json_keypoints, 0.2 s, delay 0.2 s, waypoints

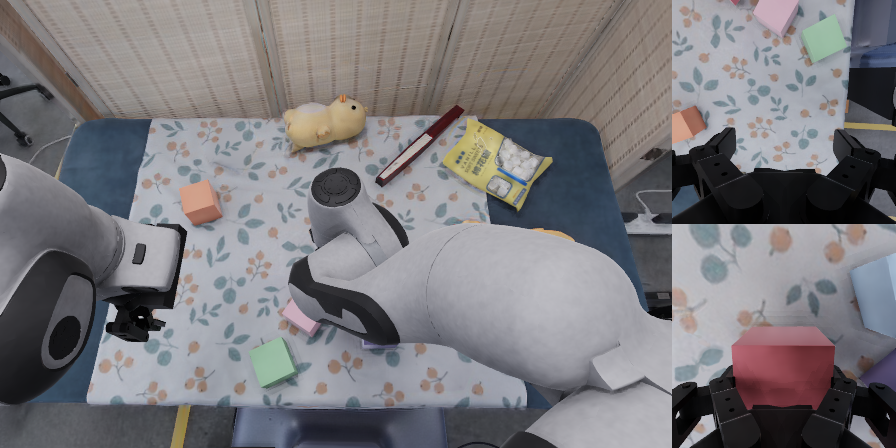R 465 -8 73, 0 -1 -100, -68 -74 1, 65. L 340 242 318, 4 -1 -100, -100 3 -4, 85. Camera 201 -17 873, 40 2 -91, 1 -100 -2
{"right": {"points": [465.9, -7.6, 192.7, 494.1, 22.8, 72.5, 436.9, -39.5, 73.0]}, "left": {"points": [335.0, 243.3, 437.9, 287.3, 243.4, 315.9, 392.1, 240.5, 320.0]}}

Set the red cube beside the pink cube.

{"right": {"points": [437.6, 14.7, 179.3, 449.6, 32.4, 59.2, 425.3, -4.7, 59.5]}}
